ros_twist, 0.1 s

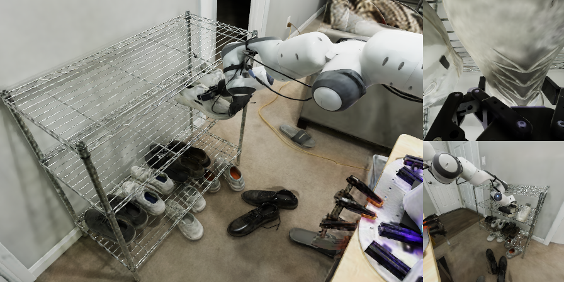R 872 -151 -61, 84 5 -55, -5 100 3, 79. Camera 200 664 647, 44 -58 -69, -78 -62 2

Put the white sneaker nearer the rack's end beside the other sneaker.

twist: {linear: {x: -0.001, y: 0.004, z: -0.003}, angular: {x: 0.00, y: 0.00, z: 0.00}}
gripper: {position: 0.039}
